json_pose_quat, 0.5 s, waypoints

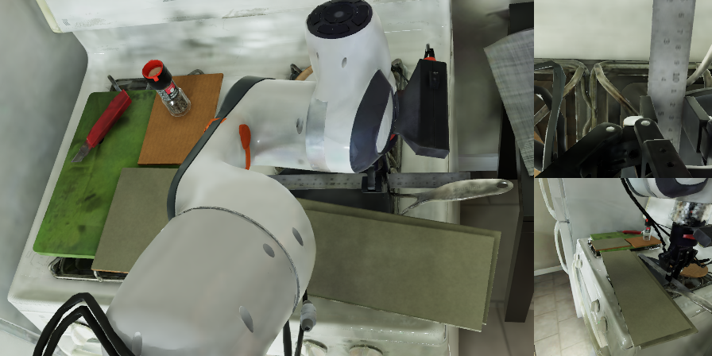R 556 -194 93, -1 -1 -100, -98 19 1, 26. Camera 109 -230 901, 50 22 -84, -5 -96 -28
{"arm": {"position": [0.556, -0.194, 0.093], "rotation": [0.007, 0.638, -0.770, 0.000], "gripper": 0.026}}

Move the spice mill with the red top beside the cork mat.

{"arm": {"position": [0.564, -0.192, 0.096], "rotation": [-0.003, 0.636, -0.772, 0.000], "gripper": 0.040}}
